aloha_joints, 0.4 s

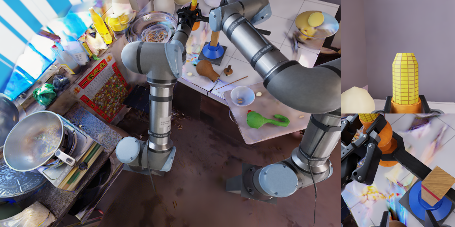R joints -59 -115 -72 -55 99 3, 720 16 335, 32 38 -87, 52 -84 -17, 46. L joints -89 -134 -92 52 80 1, 827 145 334, 98 -15 10, -15 -99 -3, 34. Camera -108 3 973, 38 19 -91, 21 -97 -11
[-1.555, -2.343, -1.599, 0.899, 1.400, 0.011, 0.39, -1.026, -2.010, -1.248, -0.959, 1.730, 0.061, 0.53]

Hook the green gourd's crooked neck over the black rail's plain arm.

[-1.572, -2.342, -1.599, 0.900, 1.418, 0.014, 0.00, -1.026, -2.010, -1.248, -0.959, 1.730, 0.061, 0.53]
